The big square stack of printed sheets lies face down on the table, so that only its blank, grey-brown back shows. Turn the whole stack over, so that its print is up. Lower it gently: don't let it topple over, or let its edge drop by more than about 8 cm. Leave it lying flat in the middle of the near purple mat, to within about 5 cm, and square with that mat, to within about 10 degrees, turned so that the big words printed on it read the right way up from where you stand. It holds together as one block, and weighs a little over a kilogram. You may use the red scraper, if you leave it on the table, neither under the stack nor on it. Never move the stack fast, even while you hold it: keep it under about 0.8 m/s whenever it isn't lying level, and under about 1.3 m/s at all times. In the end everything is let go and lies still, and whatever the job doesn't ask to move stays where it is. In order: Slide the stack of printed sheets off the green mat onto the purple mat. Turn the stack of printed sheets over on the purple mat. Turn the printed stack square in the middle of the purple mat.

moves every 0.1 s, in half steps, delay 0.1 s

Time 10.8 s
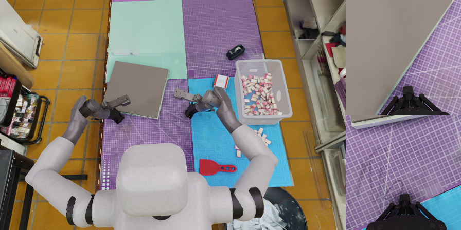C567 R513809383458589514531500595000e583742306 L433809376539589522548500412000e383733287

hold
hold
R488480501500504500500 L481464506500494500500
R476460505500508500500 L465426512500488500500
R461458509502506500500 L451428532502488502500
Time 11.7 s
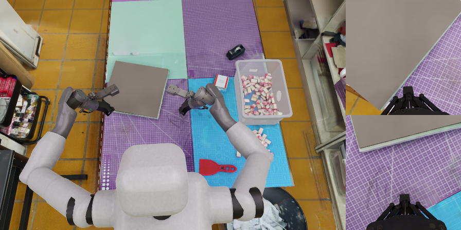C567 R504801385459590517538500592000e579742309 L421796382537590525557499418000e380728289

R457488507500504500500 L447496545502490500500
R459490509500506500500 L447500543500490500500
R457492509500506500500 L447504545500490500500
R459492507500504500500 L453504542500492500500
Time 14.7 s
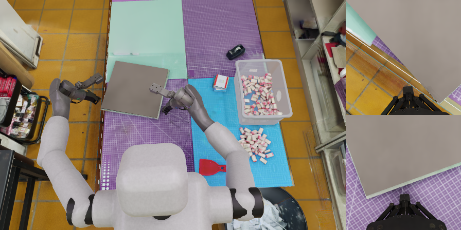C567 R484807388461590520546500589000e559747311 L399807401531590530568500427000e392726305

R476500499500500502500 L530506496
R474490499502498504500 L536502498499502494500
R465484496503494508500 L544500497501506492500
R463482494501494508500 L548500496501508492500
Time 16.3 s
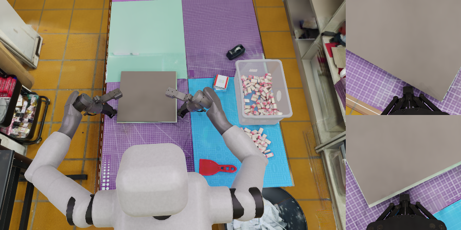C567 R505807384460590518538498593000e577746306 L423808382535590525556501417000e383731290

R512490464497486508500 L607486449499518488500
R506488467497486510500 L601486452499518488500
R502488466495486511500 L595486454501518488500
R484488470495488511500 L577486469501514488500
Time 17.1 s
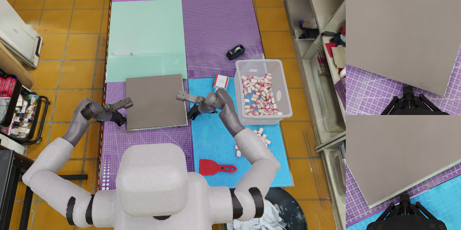C567 R517808380459590515532499595000e585743302 L436808372538590522549501413000e381732286

R498500496 L500496502
R500500500 L493498505
R502500504 L489498507
R505500505500500500500e509488507 L485500508
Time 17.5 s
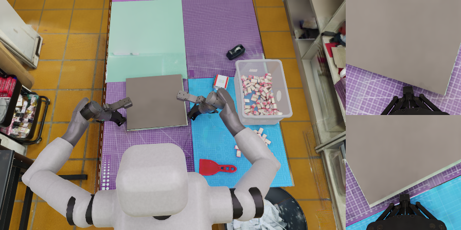C567 R517807380458590514532500595000e586743303 L435808373539590521548500412000e381732286

R507502505e509486507 L485502506
R511502507 L483502506498498502500
R511502507 L483502506
R509502505 L487502506
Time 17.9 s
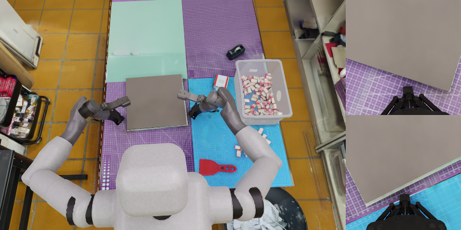C567 R518807382458590514532500595000e587741304 L433808374539590521548500412000e381731287

R504502502 L494502501
hold
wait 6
R496500502 L502500500
R493500505 L506500499
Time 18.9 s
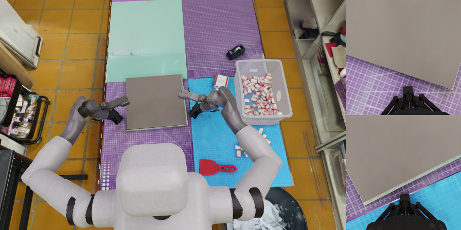C567 R519808382458590514532500595000e586741305 L432808374538590521549500413000e381731287

R487500508 L510500501
R491500505 L510500501
R492500501 L510500501
R492500499 L510500501
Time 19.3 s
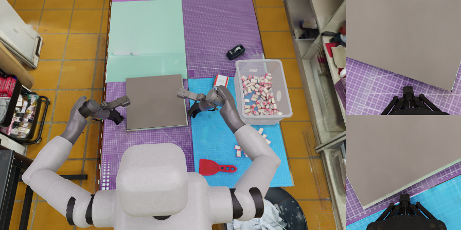C567 R517808383458590514532500595000e585741306 L433808374538590521549500413000e381731287

R488500499 L514500502
R488500499 L514502502
R484498498 L512500503
R482498498 L510498503
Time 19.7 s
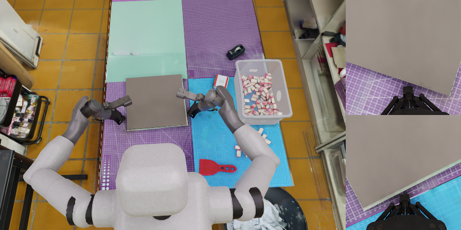C567 R516808383459590514532500595000e585741306 L435808374538590521549500413000e382732288

R477498497 L512498503
R500500500500500500500 L500500500
R500500500 L500500500500500500500
hold
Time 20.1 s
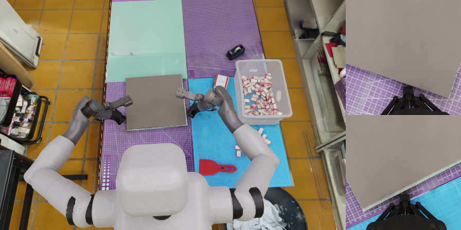C567 R516808383459590514533500594000e584741306 L435809374538590521549500413000e382732288

hold
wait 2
R504498500 L500496502
R508496499 L498496502502502498500
R506496499 L498496502
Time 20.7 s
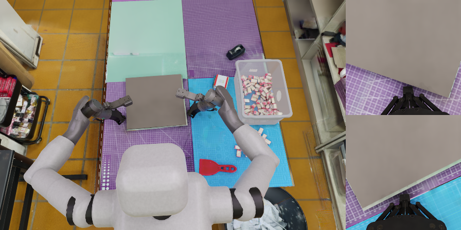C567 R516808383459590514532500595000e584741306 L435808374538590521549500413000e382732288

L502498502
R485496496500498504500 L520496500500502496500
R473492491501496506500 L536492498499504494500
R460490487499494508500 L554488497501506492500
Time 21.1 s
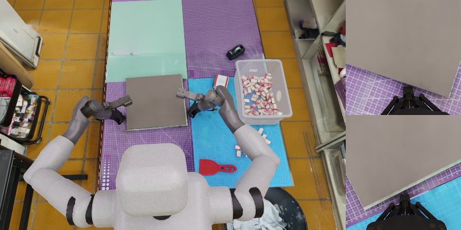C567 R516807383458590514532500595000e585741306 L435808374538590521549500413000e382732288

R444486483499492510500 L572484497503510488500
R435472480499490510500 L580468496503512488500
R428458474499488512500 L582452494502514486500
R431418464504488520500 L579412484505514477500
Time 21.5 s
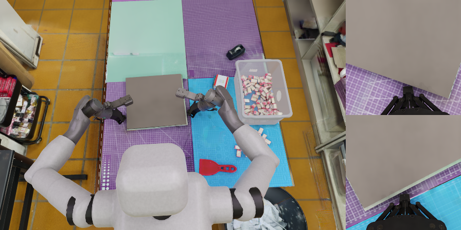C567 R516807384460590515533499594000e585741305 L435808375536591522550501413000e382732287

R436382455508486529500 L573378473509516471500
R438366441508484535500e548488466 L566364462512516466500
R445366432511484537500e549488458 L563362454514518464500
R495388458519496524500 L520376467519510474500
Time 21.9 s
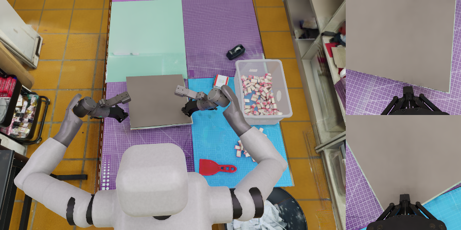C567 R507785376443580517527499596000e592739301 L444786370553581524544498410000e376726282

R508392469519502522500 L493392473517500478500
R500392466519500524500 L501396474519500474500
R501394472521500526500 L499398476521502471500e474462435
R501410476516500516500 L498414480516500480500e482464448
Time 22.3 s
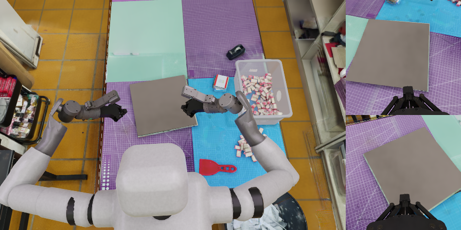C567 R507761369429566526527491596000e599739291 L447761364570564532541501409000e370718270

R502424482509502507500 L500426484512498486500
R497438492500500502500 L503440492503500494500
R494450501494500499500 L500456498492500499500
R494468517479500496500 L504468516480500498500
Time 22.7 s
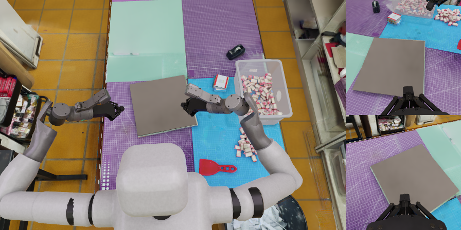C567 R506747366426561528528489595000e601737291 L447747361575556535541501409000e368713265

R491484525467498494500 L502480530468500498500
R490494552469500494500 L504488554469500498500
R486500570475502495500 L503494574475500497500
R488502552486502498500e484456552 L506498552486500498500
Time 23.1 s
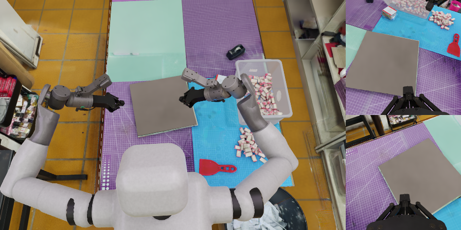C567 R504745372428568513527509596000e597731304 L448745368575562521541481411000e373719279

R488504550e489460540 L504502552
R492512563498502496500 L502508564496500500500e523482556
R487512572 L505510574e528476563
R486506548498500498500 L502504550
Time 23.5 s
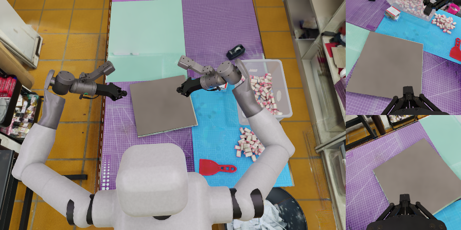C567 R501746384428569510527514595000e592724314 L449746380576562518540476412000e378719292

R488508548502502500500e479476529 L502508550504498502500
R485514562506502501500e475476529 L502514564508496501500
R487518572508502499500 L505516572508496501500
R486510548 L504512552506498501500e520484530
